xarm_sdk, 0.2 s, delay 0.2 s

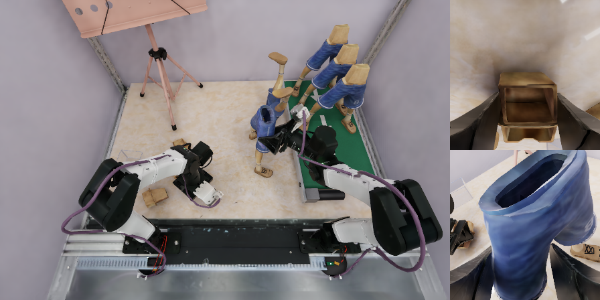R 325 -98 195, 59 81 -1, 77 -57 -28, 59. L 223 190 18, -1 0 -100, -76 65 1, 57. Camera -117 19 860, 50 3 -87, 0 -100 -4
right.set_servo_cartesian([324.7, -97.7, 194.8, -91.1, -73.9, -35.1])
right.set_gripper_position(539)
left.set_servo_cartesian([222.8, 189.5, 17.7, 179.5, -0.1, -130.9])
left.set_gripper_position(522)

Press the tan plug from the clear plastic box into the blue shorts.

right.set_servo_cartesian([324.5, -97.9, 194.8, -91.5, -73.9, -34.8])
right.set_gripper_position(166)
left.set_servo_cartesian([237.8, 161.9, 66.1, 187.9, -6.5, -120.3])
left.set_gripper_position(149)
